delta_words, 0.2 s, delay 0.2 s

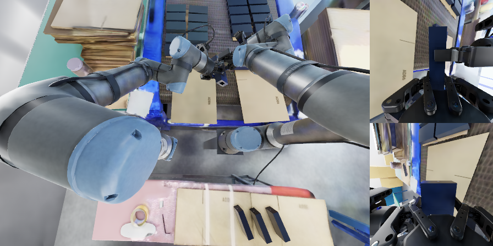R 185 598 454, -70 71 -9, 70 70 9, 87. L 190 584 395, 70 71 10, 70 -71 10, 35. Camera 911, 0 98 22, 100 0 0

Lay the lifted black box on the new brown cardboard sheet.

R right 1 down 2 near 1 tipnear 1 close 43 L right 0 close 35
